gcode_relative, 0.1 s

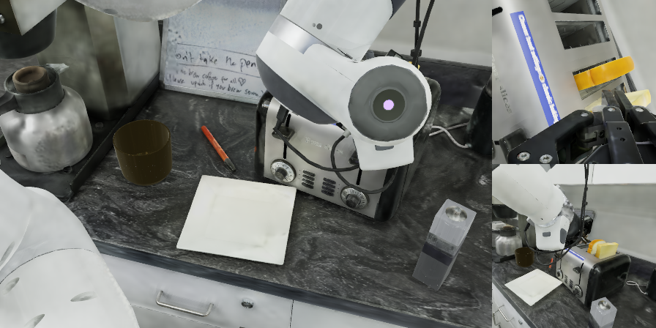R 467 -253 257, 85 5 -52, 49 -45 75, 6. Camera -210 -244 700, 71 19 -68, 26 -96 0

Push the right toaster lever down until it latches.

G91 G1 X-5.1 Y-0.9 Z-4.0 A-5.6 B2.1 C4.7 S0.3
